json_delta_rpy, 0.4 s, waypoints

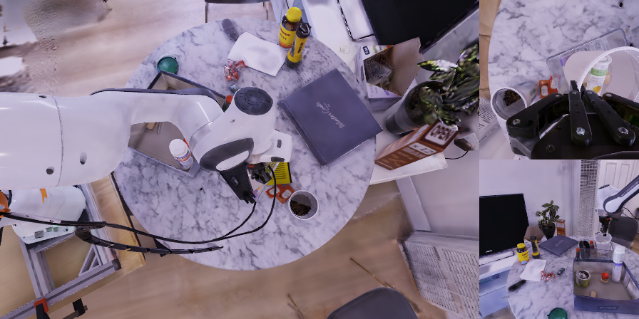R 594 -200 204, -6 -23 -97, -17 96 -22, 4. Camera 500 -288 942, 10 20 -98, 90 -44 0

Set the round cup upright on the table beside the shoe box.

{"arm": {"position": {"x": -2.3, "y": 11.5, "z": 78.3}, "rotation": {"roll": 2.1, "pitch": 1.5, "yaw": 5.1}, "grip": 0.00}}
